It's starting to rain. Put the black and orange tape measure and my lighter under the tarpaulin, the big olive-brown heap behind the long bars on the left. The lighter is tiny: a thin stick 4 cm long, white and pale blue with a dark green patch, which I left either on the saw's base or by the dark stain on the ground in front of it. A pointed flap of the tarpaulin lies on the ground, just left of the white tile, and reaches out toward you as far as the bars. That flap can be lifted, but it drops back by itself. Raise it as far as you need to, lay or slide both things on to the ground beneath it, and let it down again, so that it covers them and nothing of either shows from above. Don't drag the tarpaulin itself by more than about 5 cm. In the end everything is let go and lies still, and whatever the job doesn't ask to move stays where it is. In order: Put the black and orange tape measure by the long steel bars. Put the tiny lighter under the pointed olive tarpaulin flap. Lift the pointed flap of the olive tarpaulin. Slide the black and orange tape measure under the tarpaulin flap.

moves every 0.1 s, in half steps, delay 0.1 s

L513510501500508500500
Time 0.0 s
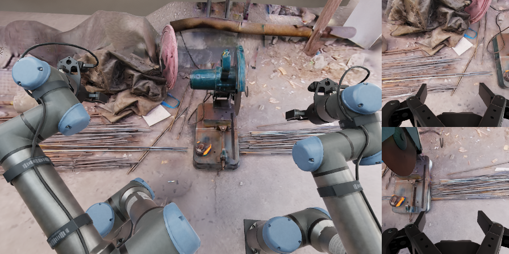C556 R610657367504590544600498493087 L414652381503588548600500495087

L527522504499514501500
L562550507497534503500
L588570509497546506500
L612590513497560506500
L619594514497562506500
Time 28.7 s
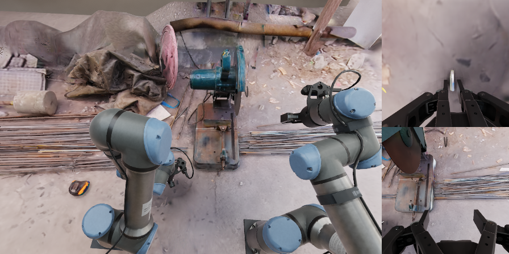C556 R605659366503589545600499496077 L480788350500600500540500408017

L500500500500500500483
hold
hold
hold
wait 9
L500498500500500500516
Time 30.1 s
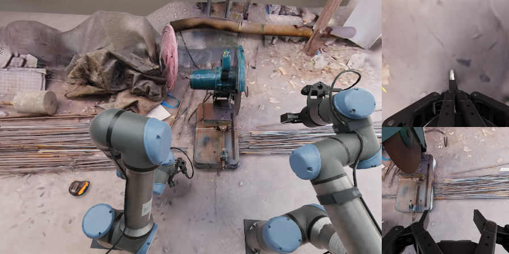C556 R605659366503589545600499496077 L480788350500600500540500408000

L500494500500500500516
L500484500500488500528
L501476501501478499515
L502480504501448499517
L502488504501428499506
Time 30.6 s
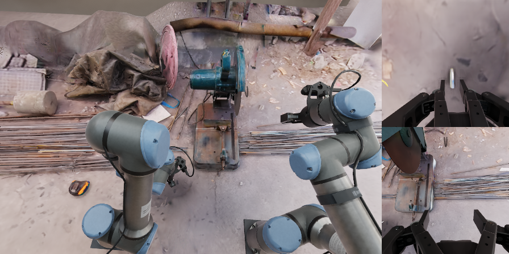C556 R605659366503589545600499496077 L480785350500600500549500413028

L503496506500406500510
L504496507503400500506
L506498508501396501509
L504498507501398501505
L504498504500400500509
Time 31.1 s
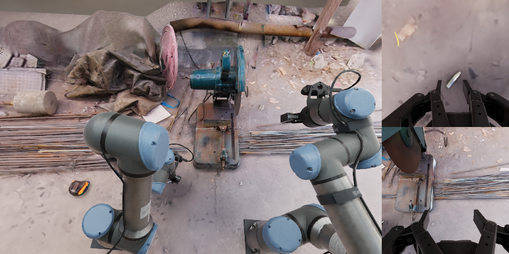C556 R605659366503589545600499496077 L480785351500600500594500467040

L504496504501400499505
L504496507501414499508
L504498507501426499500
L503498506500452500500
L502498504500466500500
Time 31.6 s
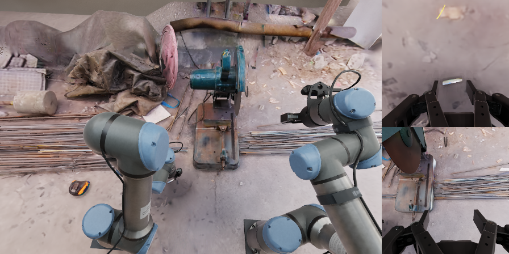C556 R605659366503589545600499496077 L481785351500600500594500534051

L502498504500486500500
L502498504503492500500
L502498504
hold
hold
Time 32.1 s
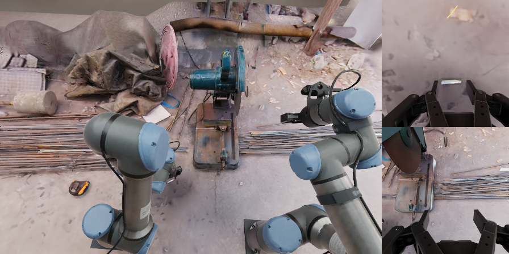C556 R605659366503589545600499496077 L481784351500600500590500544051

hold
L499508501501496499500
L496516502501492496500
L497520500501492496500
L499516501
L500512500
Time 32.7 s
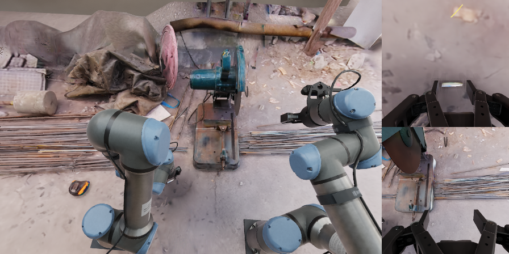C556 R605659366503589545600499496077 L481787352502600501588498547051

L500510500
L500506500
hold
hold
hold
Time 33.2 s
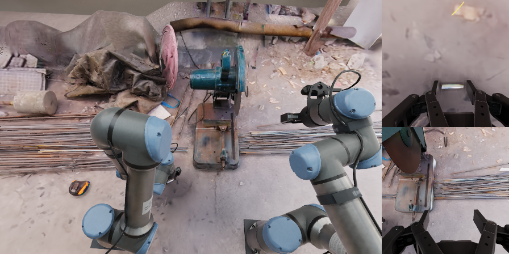C556 R605659366503589545600499496077 L481788352502600501588498547051

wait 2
L500500500500500500460
L500500500500500500460
L500500500500500500460
L500500500500500500462
L500500500500500500462
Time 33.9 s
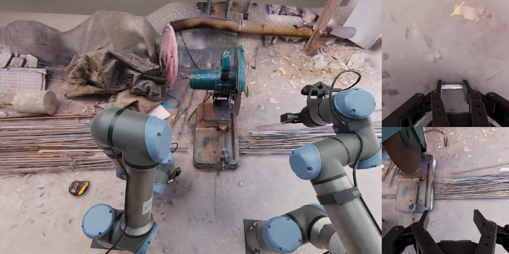C556 R605659366503589545600499496077 L481788352502600501588498547038

L500500500500500500462
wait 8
L500496500
L500492500
L501486501
L501484501
L501488501
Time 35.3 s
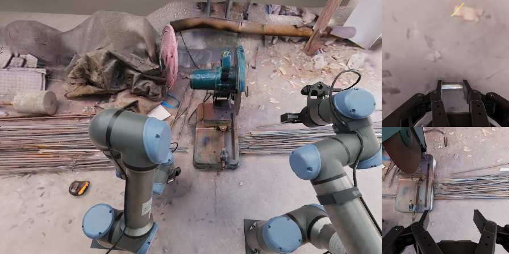C556 R605659366503589545600499496077 L481787351502600501588498547038

L501494501
hold
hold
R500500500500500500460 L497482503500502500490
R500500500500500500460 L494464503499504501490
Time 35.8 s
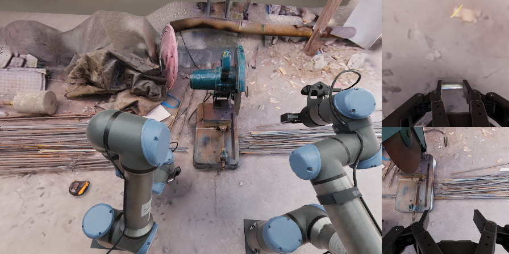C556 R605659366503589545600499496076 L481786352502600501588498547038

R500500500500500500460 L476424516500510503490
R500500500500500500460 L461398524502514504490
R484508496500498500460 L424396551511520505490
R467516491501496501468 L398416566517524505490
R425536484503488500490 L375444580523528505490
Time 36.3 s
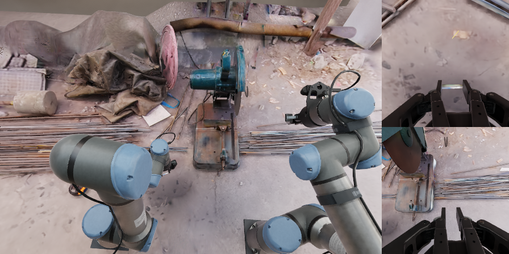C556 R603660365503589545600499496013 L472768357500600504592499538038

R395550477504484501500 L372454582526528505490
R365564471506480500515 L369462583526528505490
R362566468506480503508 L369462583526526505490
R356568468507478501516 L369464583524526504490
R356568468506478503509 L368468584524526504490
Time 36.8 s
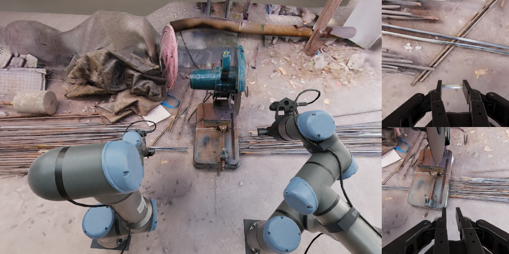C556 R578672360496588548600500509018 L443758376499597523599497517038

R355568473507478501516 L368474584526528502490
R355568475506480503509 L366478585528528502490
R354568494509480503510 L365486584528528499490
R354570508509480503500 L365490584528528499490
R358568536509478503495 L363496583528528496490
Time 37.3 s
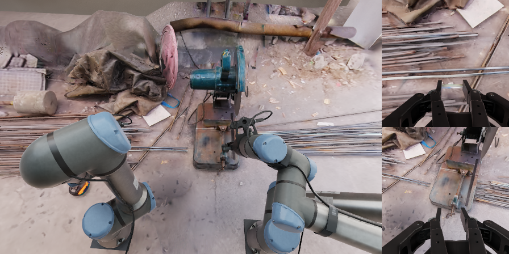C556 R545687355486585551597501525036 L414753395505590543600497494038

R363566552509478503493 L363500583530528498490
R367566567510480504487 L363508583530528495490
R372566571510480504494 L365512581530528495490
R372564577510480504488 L368516578530528492490
R372562577510480504494 L368518578530526492490
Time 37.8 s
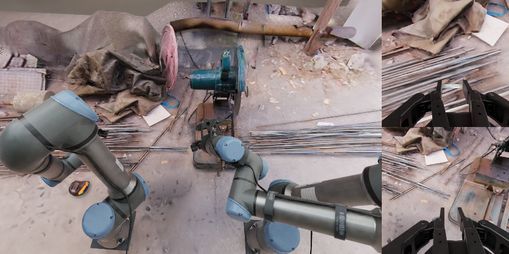C556 R514702368474580554591501541024 L383754413520578560596498472038

R369560577511480505487 L386518568527524492490
R370562575511480505493 L401514558522520494490
R370562578510480504487 L434510537514514497490
R372564577510482504493 L454508525510508498490
R375566580509484505489 L482504510
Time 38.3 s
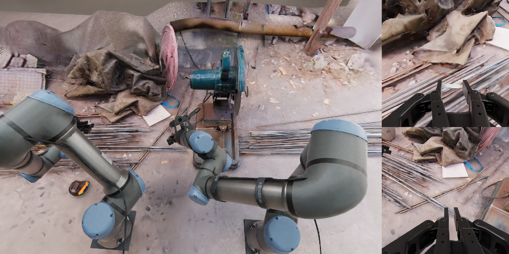C556 R485716386463574556584501555008 L361756427533565568590500457038

R378570580509488505495 L490502504
R383574585507492504500
R388578586506494503500
R393582589506496503500
R393584589504498504500
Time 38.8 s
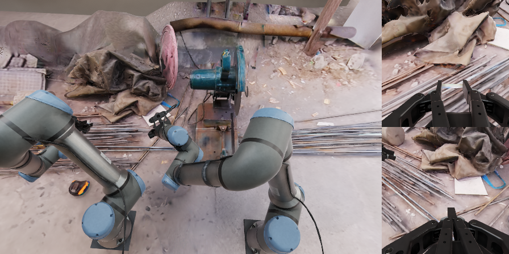C556 R458732404456569557579500561000 L360757428534564569590500456038

R395586590504500504500
R395586590504500504500
R396586589506500503500
R396586589506500503500
R396586589506500503500
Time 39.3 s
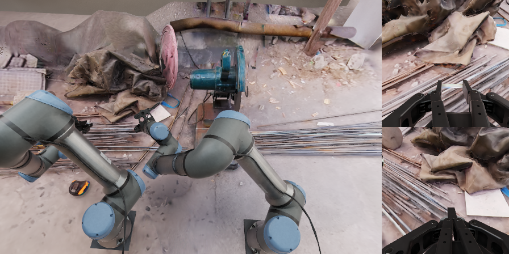C556 R434750425453565560579500561000 L360757428534564569590500456038

R398586590504500504500
R410576577
R424566566503500503500
R450546544
R465532531
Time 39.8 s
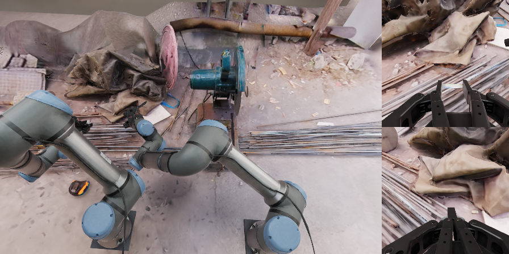C556 R413766442452562562579500561000 L360757428534564569590500456038

R488516513
R494508506
R501504499
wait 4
R496512513
R491522524
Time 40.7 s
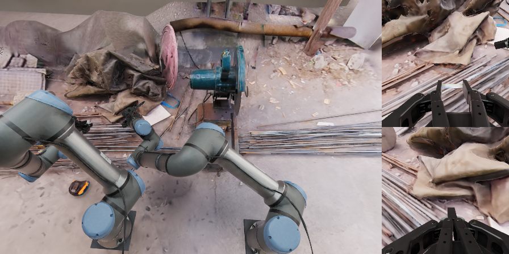C556 R410769445452562562579500561000 L360757428534564569590500456038

R484542546
R480552556
R480556559
R480550553
R483540541
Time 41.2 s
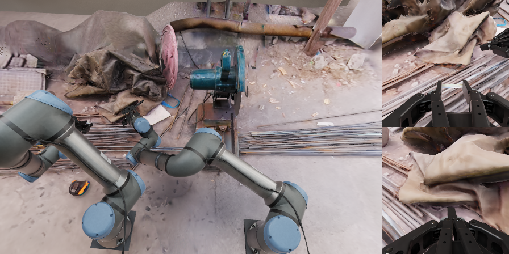C556 R406779455452562562579500561000 L360757428534564569590500456038

R480532533
R481520526
R481512526
R485494516
R487478505
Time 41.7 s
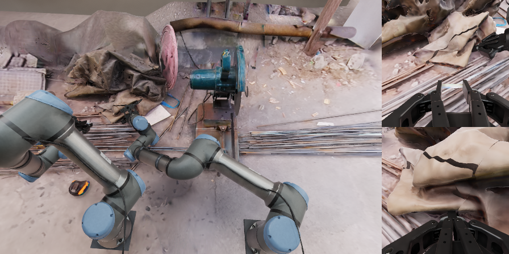C556 R402784462452562562579500561000 L360757428534564569590500456038

R491458495503500503500
R493442490504500504500
R491422489513500510500
R493412490517500514500
R492412500523498519500
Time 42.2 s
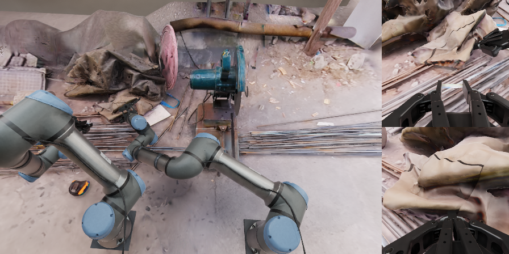C556 R401777460450559564579500562000 L360757428534564569590500456038

R493420507523496519500
R493426516525494521500
R495434520523494519500
R492436520522494518500
R492434523520494516500
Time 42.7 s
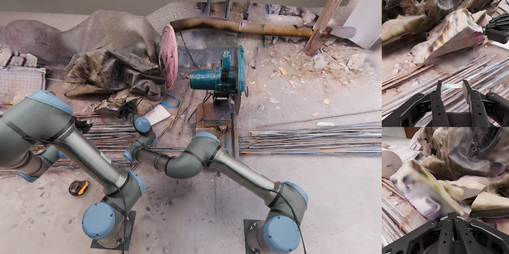C556 R399760462440539570576500565000 L360757428534564569590500456038

R493446519516496515500
R496458516512498511500
R499480507506500506500
R500490506
hold
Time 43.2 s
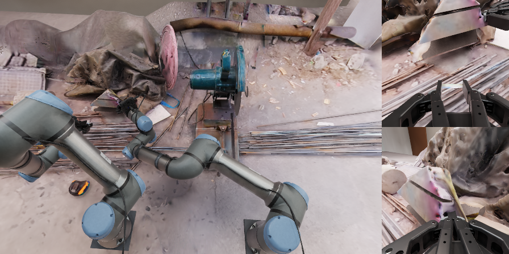C556 R398751465436526572575500567000 L360757428534564569590500456038

hold
hold
hold
L505510513500496500490
L508520524501492499490
L521544559503480497490
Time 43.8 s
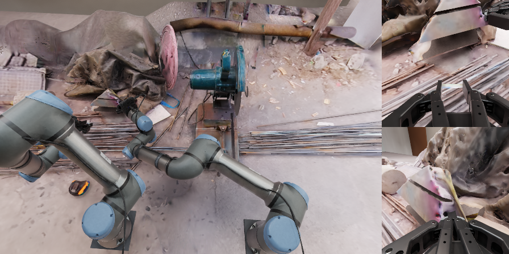C556 R398751465436526572575500567000 L360758429533564569590500457038

L530562581504472498490
L539580604506466497490
L538582605507466498490
L532570600506472497490
L526556591506478497490
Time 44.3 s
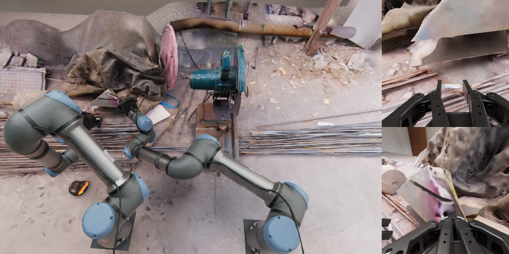C556 R398751465436526572575500567000 L366772448517561578598500478038

L518540586506488497490
L516536584507492498490
L512526566
L510524551
L507518537
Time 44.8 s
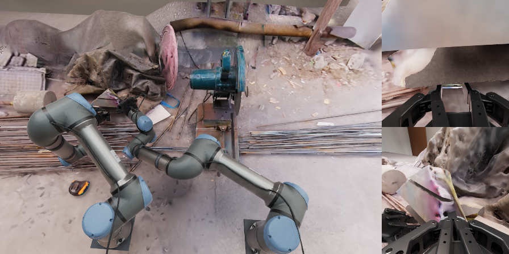C556 R398751465436526572575500566000 L369781466511557581599500487038

L508520535
L506516528
L506516525
L505508515
L504504507
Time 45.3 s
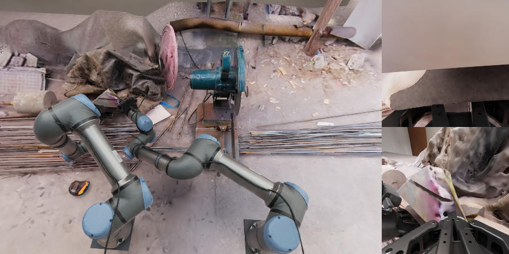C556 R398751465436526572575500566000 L370785472511557581599500487038

L503500500500500500514
L503500500500500500512
L503500500500500500512
L503500500500500500508
hold
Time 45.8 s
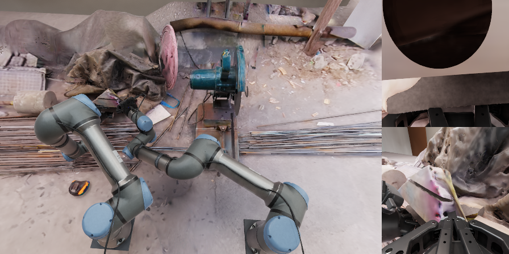C556 R398751465436526572575500566000 L370785473511557581599500487050

hold
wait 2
L498492487
L497484475
L492472454500500500494
L489466442500500500494
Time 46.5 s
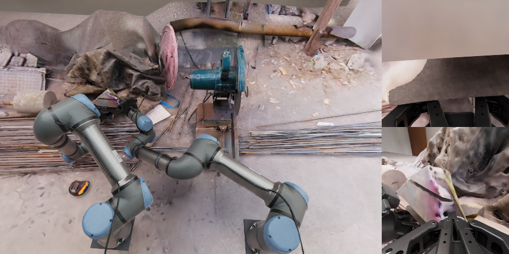C556 R398751465436526572575500566000 L371784470511558581599499487050

L487458418496504502494
L483454404494510503500
L474446387492526503512
L467442383493538502512
L460436374493550504526
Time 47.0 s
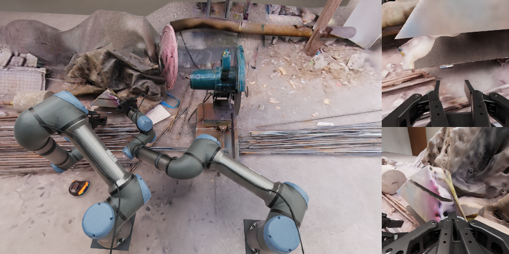C556 R398751465436526572575500566000 L368775450518561577597499477049

L458436369493556504515
L460444362494558506519
L464450358494556506507
L464460352496552507510
L464466355496550507506
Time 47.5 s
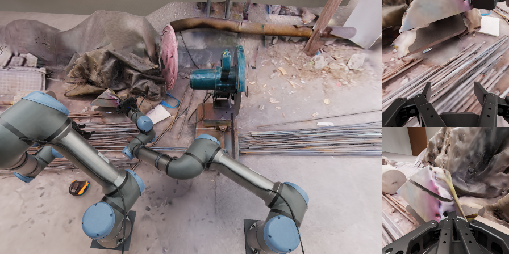C556 R398751465436526572575500566000 L360763419546566559579500439075

L464476352496548504510
L465480351496550504506
L464492350497550503507
L464500350500550500500
L465514351503548497500
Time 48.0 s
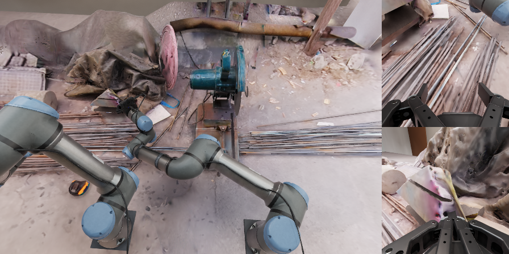C556 R398751465436526572575500566000 L352759386563569535550499413086

L467524352501548496500
L467530355503548494500
L467534358501548493500
L473532378501540493500
L476528397501534496500
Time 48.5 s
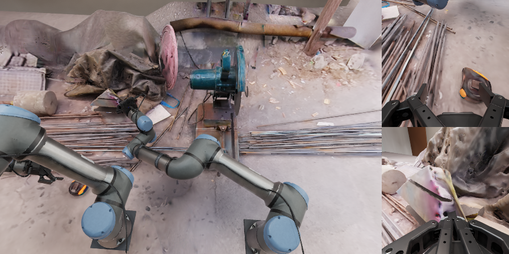C556 R398751465436526572575500566000 L345765353574566510514499401087

L483516431501522496500
L487512452501516499500
L494504480501506499500
L497502492
hold
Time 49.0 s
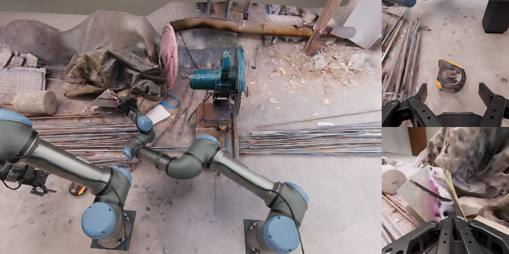C556 R398751465436526572575500566000 L343768340577564500500500400087

hold
hold
L507514498500502500500
L516526498500506500500
L534544496500508500500
L542554496499510499500
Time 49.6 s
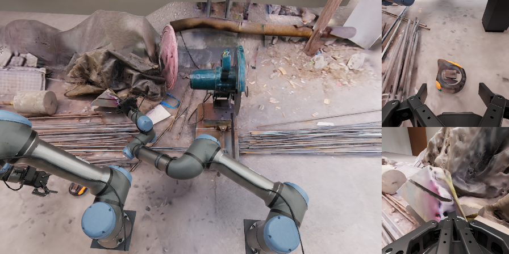C556 R398751465436526572575500566000 L344771340577564499498500400087

L548558496499506499500
L547554497
L541542498
L534534499
L525522499
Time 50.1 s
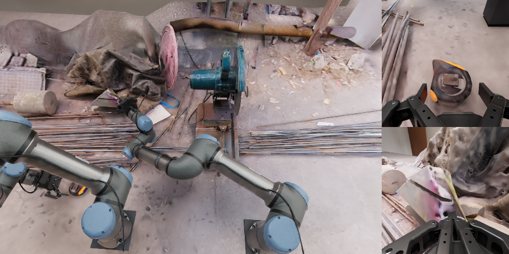C556 R398751465436526572575500566000 L353782339577564496495500400087

L521518501
L513508501500500500460
L506504500500500500460
L503500500500500500460
L497494500500502500460
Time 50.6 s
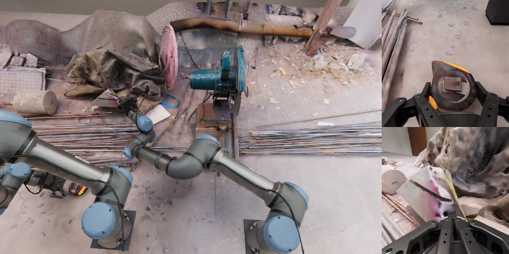C556 R398751465436526572575500566000 L356785339577564496495500400076

L497496500500502500460
L497496500500500500460
hold
hold
hold
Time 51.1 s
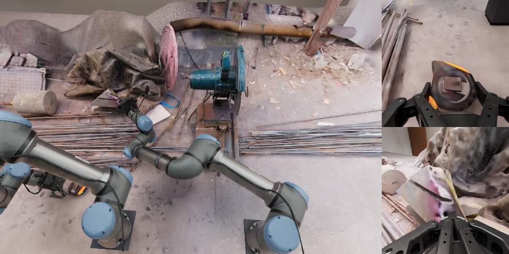C556 R398751465436526572575500566000 L356785339577564496494500400076

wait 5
L502482504
L503464508
L506422531500494500490
L508394552499490501490
L515386592499472504490
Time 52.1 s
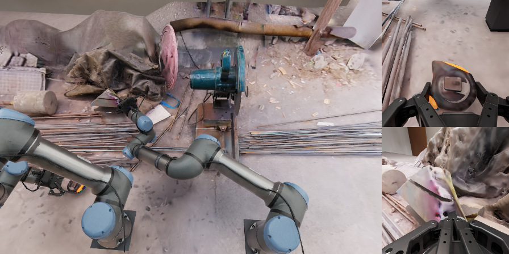C556 R398751465436526572575500566000 L357776342577564497497500400076

L517400616499460507490
L525430642499442507490
L528450651499438507490
L530476661499434504490
L530484661499436504490
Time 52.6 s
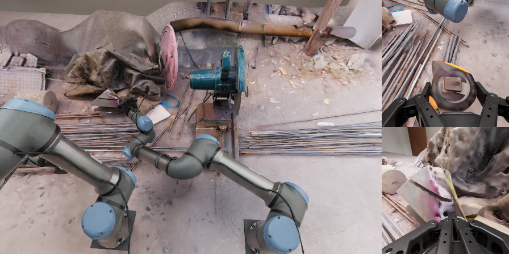C556 R398751465436526572575500566000 L361758370570568524534499406076

L530500661499438504490
L531508659499440504490
L531524659497446503490
L532534658497448500490
L531544656497450500490
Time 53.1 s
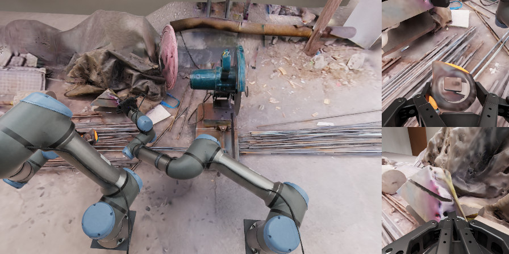C556 R398751465436526572575500566000 L368759407549570552573500432076

L531544653500450500490
L532546638500462500490
L530544622500472500490
L534546604500486500490
L536548598500492500490
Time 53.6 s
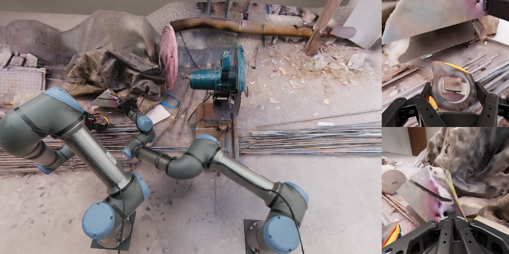C556 R398751465436526572575500566000 L374768438530571564590500457076

L536544584501498499490
L532538577506500497490
L530528564508500497490
L528526560510502496490
L524522547508500497490
